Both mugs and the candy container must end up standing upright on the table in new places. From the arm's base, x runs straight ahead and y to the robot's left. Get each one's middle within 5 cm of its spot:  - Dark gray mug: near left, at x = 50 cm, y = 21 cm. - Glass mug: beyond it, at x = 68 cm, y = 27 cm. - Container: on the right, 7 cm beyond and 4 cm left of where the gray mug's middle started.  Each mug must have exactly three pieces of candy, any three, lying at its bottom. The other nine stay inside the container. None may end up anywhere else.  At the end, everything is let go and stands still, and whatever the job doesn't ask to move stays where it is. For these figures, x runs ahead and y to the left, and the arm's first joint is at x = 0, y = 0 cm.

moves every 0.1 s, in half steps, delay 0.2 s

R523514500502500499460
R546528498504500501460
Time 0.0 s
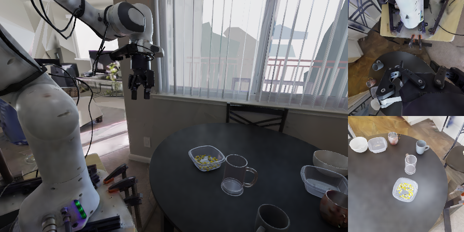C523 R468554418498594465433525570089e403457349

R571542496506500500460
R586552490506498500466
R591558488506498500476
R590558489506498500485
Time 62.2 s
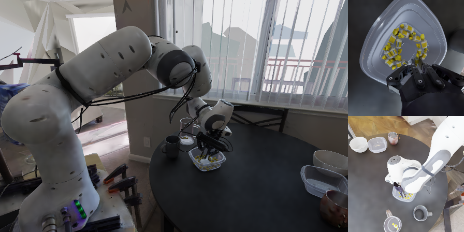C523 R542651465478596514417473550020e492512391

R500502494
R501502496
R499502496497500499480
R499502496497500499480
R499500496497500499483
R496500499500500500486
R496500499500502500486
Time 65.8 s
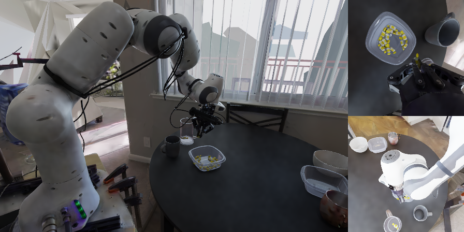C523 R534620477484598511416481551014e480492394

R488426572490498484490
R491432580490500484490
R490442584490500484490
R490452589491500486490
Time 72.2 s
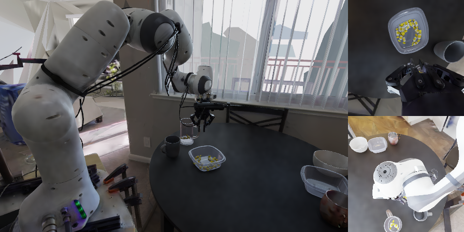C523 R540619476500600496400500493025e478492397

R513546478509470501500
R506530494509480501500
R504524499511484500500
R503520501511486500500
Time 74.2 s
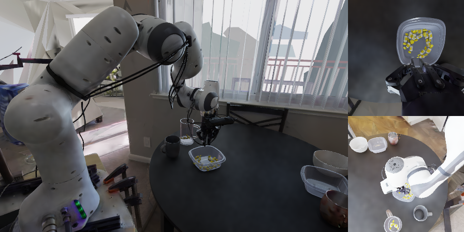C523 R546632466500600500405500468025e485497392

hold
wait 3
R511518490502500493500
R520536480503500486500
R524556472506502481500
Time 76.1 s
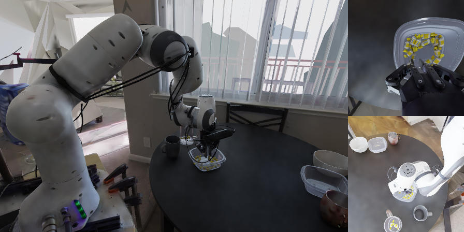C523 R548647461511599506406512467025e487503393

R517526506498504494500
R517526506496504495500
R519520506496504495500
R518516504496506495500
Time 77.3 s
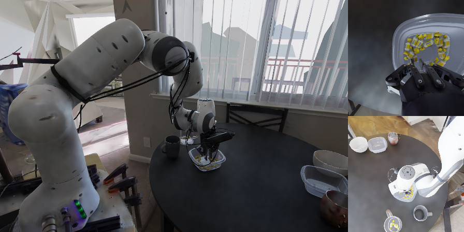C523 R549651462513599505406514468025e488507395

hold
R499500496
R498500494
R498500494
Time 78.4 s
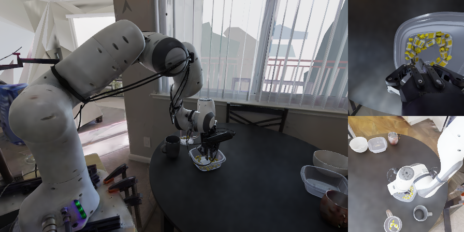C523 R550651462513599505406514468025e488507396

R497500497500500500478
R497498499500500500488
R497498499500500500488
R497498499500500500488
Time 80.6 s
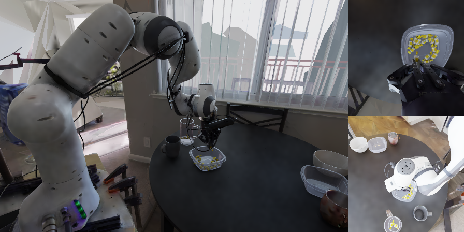C523 R549630464514599502406514468013e482494392

R456432573502500510490
R460432576502500510490
R462432584502502510490
R466432587502502510490
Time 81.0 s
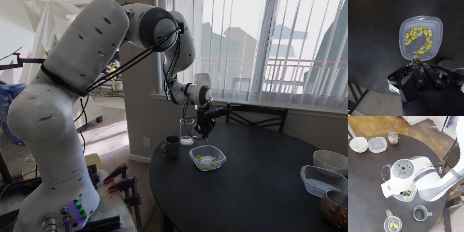C523 R542621472510599502406510467013e478489393

R465436590502502510490
R463440592503502509490
R463446597503502509490
R462452599502502510490
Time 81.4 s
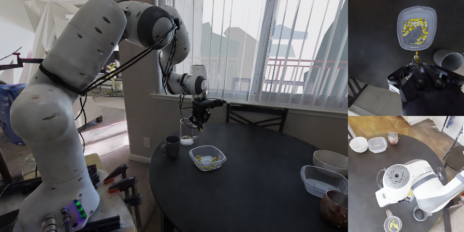C523 R536613482508600500406507467013e475488396

R460462602502502510490
R458474607504502511490
R459488611504502511490
R460498612505502513490
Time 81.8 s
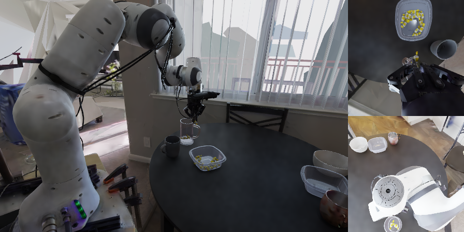C523 R529606493506600498406505467013e472489401

R464518607505502513490
R467532603505502513490
R480554580504504511490
R491562558506504511490
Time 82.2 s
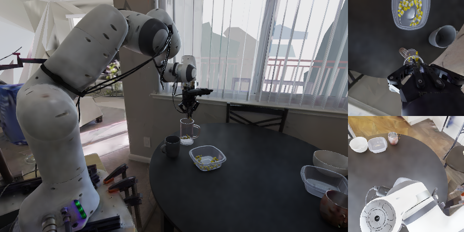C523 R522607505504600498406503466013e471495407

R502562540505504509490
R511542530506502506490
R515532529508502504490
R514526531507502502490
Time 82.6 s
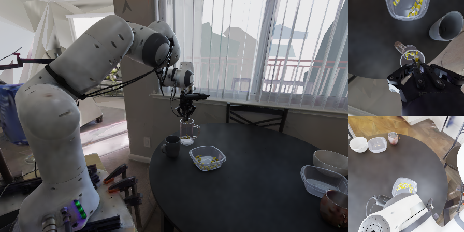C523 R519617509501600497405499467013e472502411

R514524531507500502490
R514524531507500502490
R513522529508500499490
R515522529508500499490
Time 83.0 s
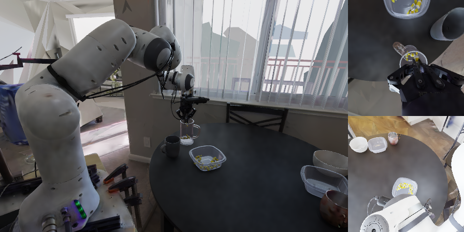C523 R519620509500600497405499468013e473505412

R514520527508500499490
R514520527506500500490
R514514527506500500490
R514508527506500500490
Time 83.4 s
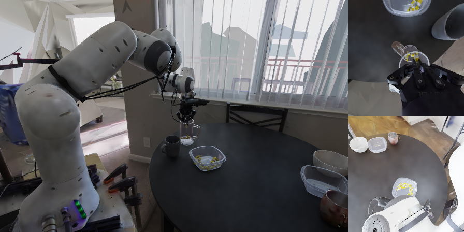C523 R519623509499600497405499468013e473507413

R515504529506500500490
R514502527508500499490
R514500527506500500490
R512502521
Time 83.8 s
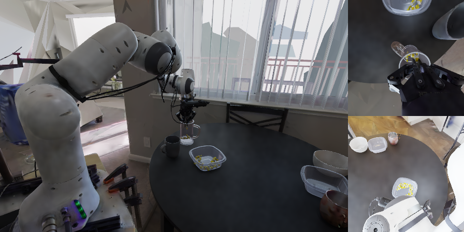C523 R519624510499600498405499468013e474508413

R508502516
R503502509
R499500504
hold
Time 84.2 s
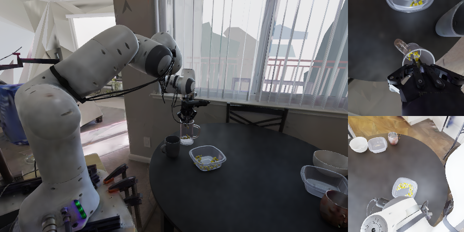C523 R521625512500600499405500469013e474510414

R497498499
R497498497
R497498497
R497498497
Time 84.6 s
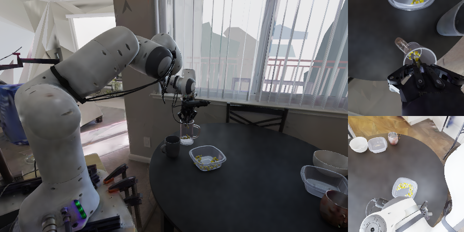C523 R521625513500600500405500468013e474510414

R499498496
R499498496
R499498496
R499498496
R499498496499500498514
R499496496499500498513
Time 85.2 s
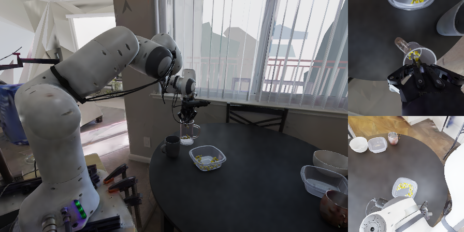C523 R521625513499600500405499468013e474510414

R499494496499500498513
R499494496
R500468494
R500442494
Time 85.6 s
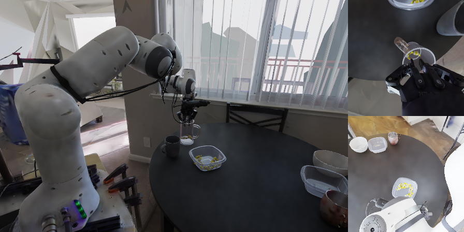C523 R521625513499600500405500468026e474510414

R499418492
R497404486
R505412466499504503500
R511428447497508503500
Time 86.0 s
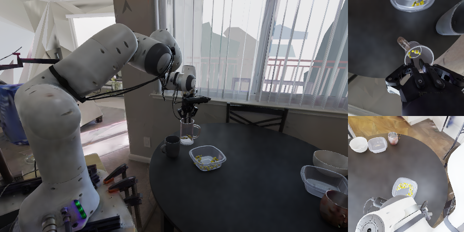C523 R523616514501600501405501468026e473506413

R523456423497516503500
R531480410497522503500
R535494404499528503500
R535500404501532502500
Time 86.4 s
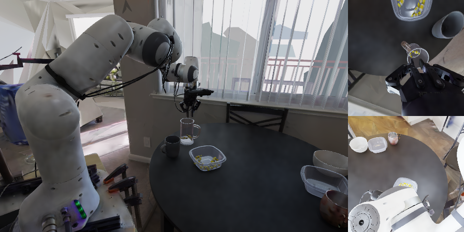C523 R527607508501600500404501473026e473500409

R535502410502536499500
R534504413502538499500
R532514418502540499500
R529524421502540499500
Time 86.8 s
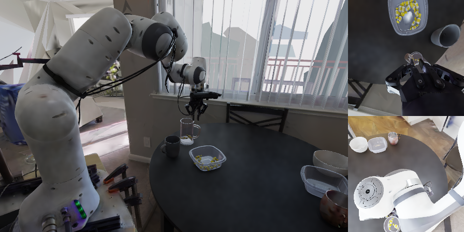C523 R535608495500600499401500489026e475495403

R526536427502540499500
R524544432502542499500
R524546436502542499500
R524548438502540499500
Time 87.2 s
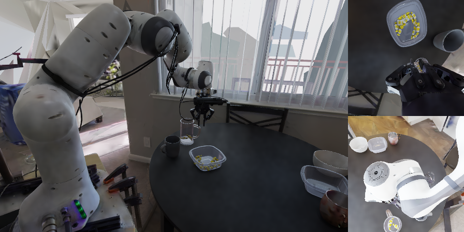C523 R541613484499600499400500508026e477494400

R525550440504538499500
R528554443504538499500
R526554448504534499500
R522550456504530501500
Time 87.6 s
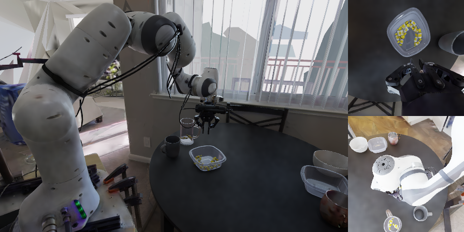C523 R547620473500600498404500526026e479494398

R516544467504524501500
R508532482504518501500
R505526490504514499500
R504524492504512499500
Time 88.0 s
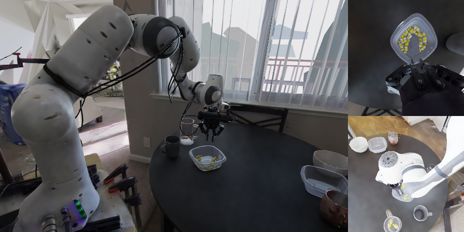C523 R551626466500600499407500538026e481496396

R502522493504510499500
R502522493504510501500
R502522493504508501500
R502522493503508501500
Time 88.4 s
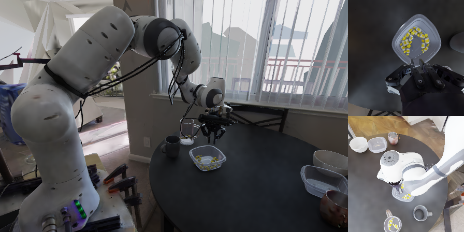C523 R552628464500600499409501542026e482497396

R502522493503508501500
R501522496504508501500
R500518500504508499500
R498514505504506499500
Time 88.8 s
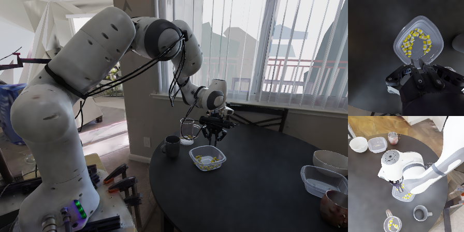C523 R554630461500600498410500544026e482497396

R496512506
R495510508
R495510508
R495510508
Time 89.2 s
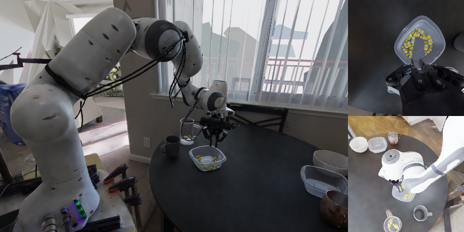C523 R554630461500600499411501545026e483498395

R492508507
R493506505
R493502505
R497500503
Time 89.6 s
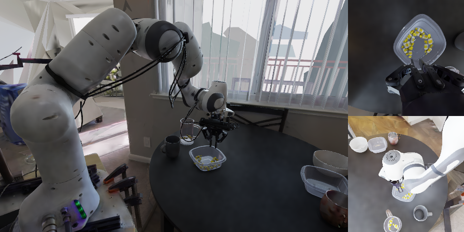C523 R554632462500600500411500546026e483498396

hold
R503498497
R503498497
R503498497
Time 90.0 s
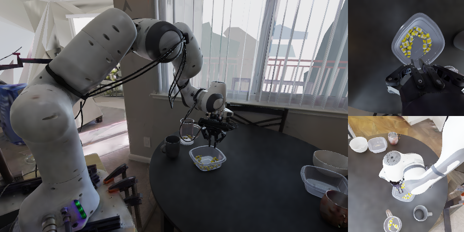C523 R553632462500600500411500546026e483498395

hold
hold
hold
hold
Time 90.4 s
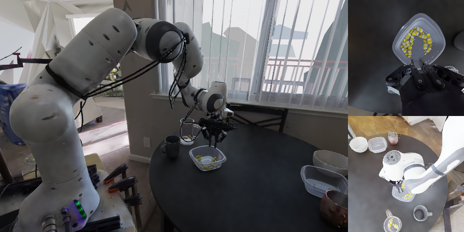C523 R553632462500600500411500546026e483498395

R503518490494500489500
R508536480487500477500
R509552478481500466500
R507562478479500461500
R505558485482500468500
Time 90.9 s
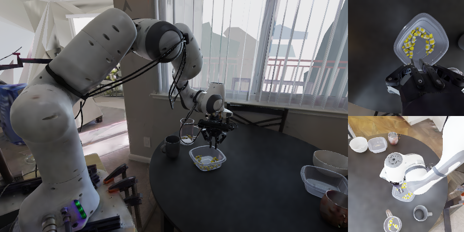C523 R555635460508600496412509546026e482499398

R505550492487500477500
R512530493493500486500
R519522493497500491500
R521518494497500492500
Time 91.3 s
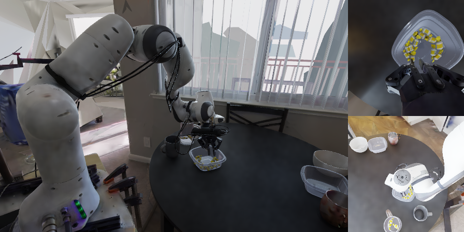C523 R553644459520597489413523545026e479502405

R520512497498500494500
R517514500498498494500
R516516503
R517516505
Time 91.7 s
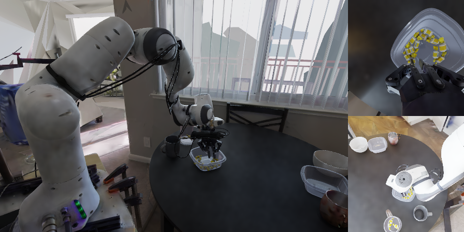C523 R553646457521597489414523545026e479504406

R517518505
R518520504496500495500
R521520505496500495500
R522514507496500495500
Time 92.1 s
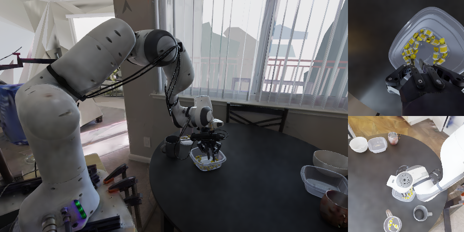C523 R553649457520597489414523545026e479505406

R519512506496500495500
R518512504496498495500
R517512505496498495500
R517510505496498495500
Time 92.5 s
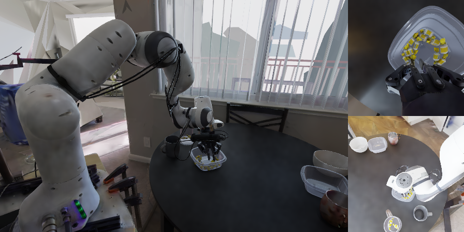C523 R553649457521597490414523545026e479506407

R517510505496498495500
R514512503
R509510501
R504510501
R498510501
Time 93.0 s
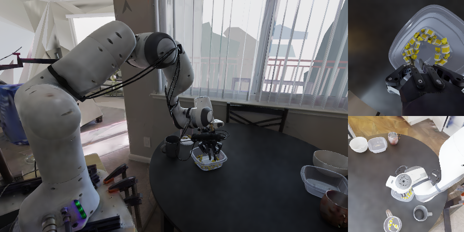C523 R555649458523597488414526544026e479507408

R494508500
R492506501
R492500501
R492500501
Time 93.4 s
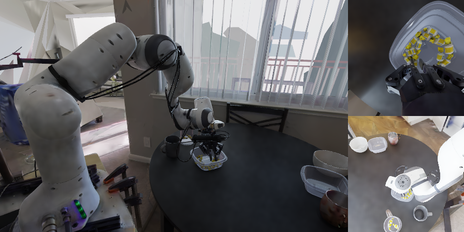C523 R556651458524596488414527544025e479508408

R492500501
R492500501
R492500501
R494500500
R494500500
R494500500
R494500500
R494500500
R494500500501502502475
R494500500501502502475
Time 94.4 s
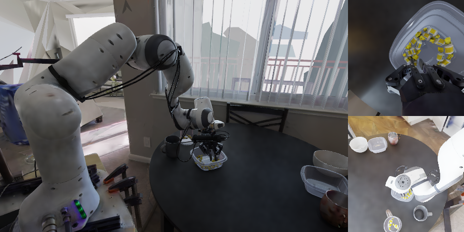C523 R556651458524596488414527543025e479508408

R496500499501502502478
R501498496501502502486
R501498496500500500486
R501498496500500500486
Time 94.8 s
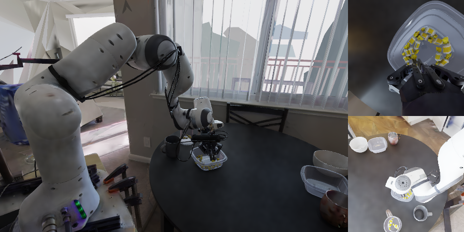C523 R555651458523597488414526544015e479508409

R501498496
R501498496
R501498496
R501498496
R501498496
R501498496
R501498496
R501498496
R501498496
R501498496
R501498496
R501498496
R501498496
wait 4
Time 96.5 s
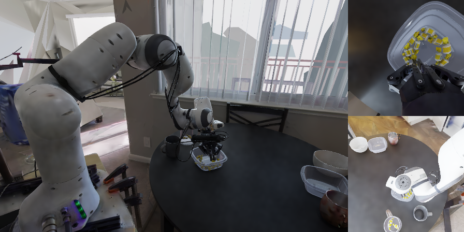C523 R555651458523597488414526545015e479508408

hold
R503470501
R503442501
R503414503
R504390505
R492382507501500502490
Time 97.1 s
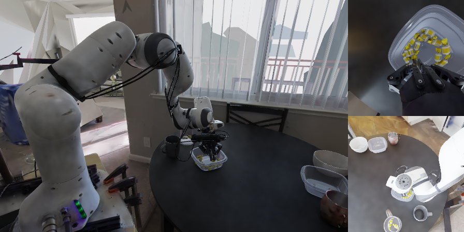C523 R555648457523597488414526544015e478505407

R477382508500502506490
R448400515503502509490
R427418520504500511490
R410436522504500511490
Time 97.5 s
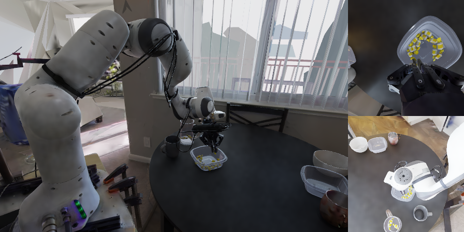C523 R554633458523597489414525545015e474496404

R404444524505500513490
R403448525505500513490
R404446524505502513490
R407448525505502513490
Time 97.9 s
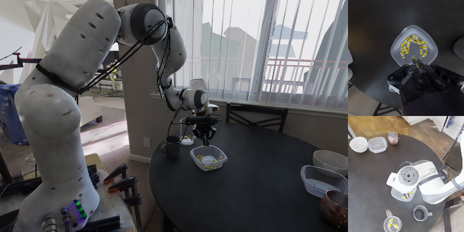C523 R541627461517598492413519545015e470487401

R409448525505502513490
R409452525506502511490
R409454525506500511490
R410458527506502511490
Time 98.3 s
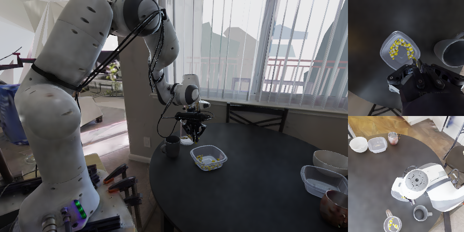C523 R527623465510599494411512545015e465482399

R410462528506502511490
R411468530506502511490
R411472530505504509490
R417490530507504508490
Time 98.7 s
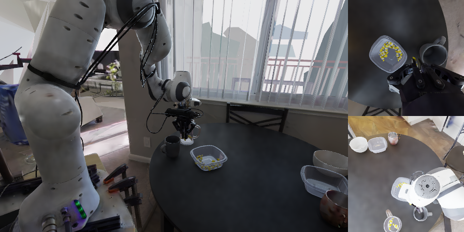C523 R512621467504600497411505544015e462477397

R424504532506504506490
R451526529507504502490
R474540527506506500490
R493546528504506499490
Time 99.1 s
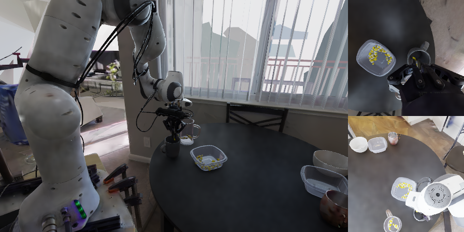C523 R499622469499600498410500544015e460476397

R504534528504506499490
R513532529503504497490
R518526532504504494490
R521522533504504494490
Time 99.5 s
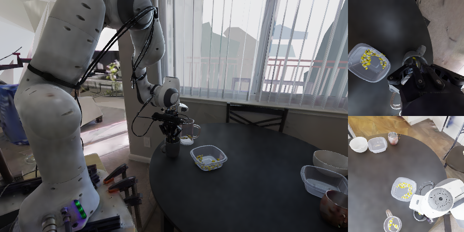C523 R496629468498600499410498544015e461478399

R521520535502504495490
R521518535502504495490
R521518535502502493490
R522518537502502493490
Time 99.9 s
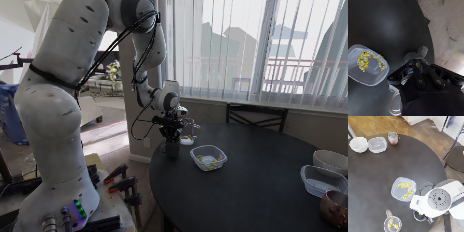C523 R496633468497600499411498545015e462480401

R522520537502502493490
R522514537502502493490
R522508537502502493490
R523502534502502493490
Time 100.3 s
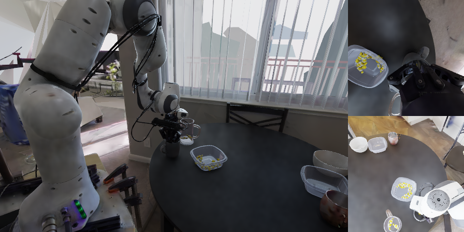C523 R495635468497600499411498545015e463482402

R521500535502502493490
R521500533502502495490
R517500530
R515502522
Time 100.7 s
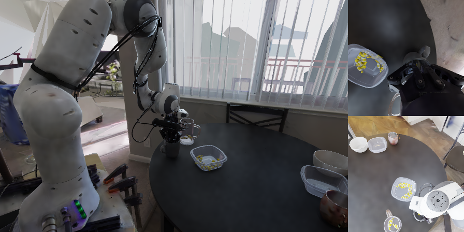C523 R496636469499600500411499545015e463483403

R510502511
R505500502
hold
R499498496
